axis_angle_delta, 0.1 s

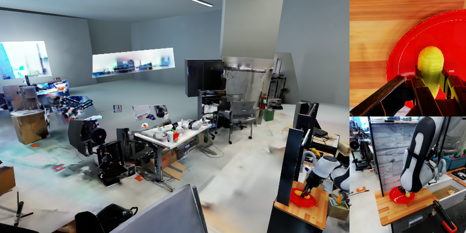R 611 148 26, 24 1 -97, -3 100 0, 27. Camera 553 1550 992, 65 -69 -33, -73 -69 0

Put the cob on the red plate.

position: -0.1 0.0 0.0; rotation: 0.40 0.92 -0.01 0.4; gripper: 4.6
